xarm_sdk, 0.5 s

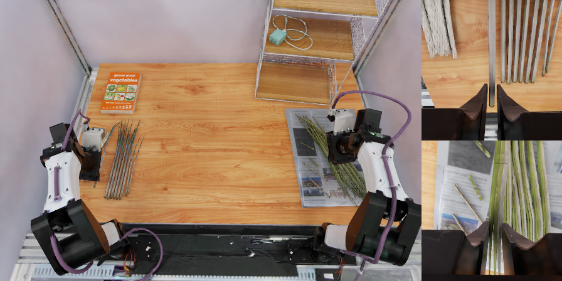R 277 -366 95, 48 10 -87, 22 -97 1, 13. L 204 399 85, 33 1 -94, -8 -100 -4, 6. Camera -168 8 960, 50 2 -86, 2 -100 -2
right.set_servo_cartesian([276.6, -365.8, 95.2, 179.5, -29.2, 13.2])
right.set_gripper_position(135)
left.set_servo_cartesian([204.4, 399.3, 84.8, -177.7, -19.4, -5.3])
left.set_gripper_position(61)

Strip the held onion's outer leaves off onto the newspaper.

right.set_servo_cartesian([255.8, -383.2, 66.9, 176.5, -30.5, 15.8])
right.set_gripper_position(109)
left.set_servo_cartesian([198.2, 399.3, 37.3, -178.7, -16.8, -3.1])
left.set_gripper_position(36)
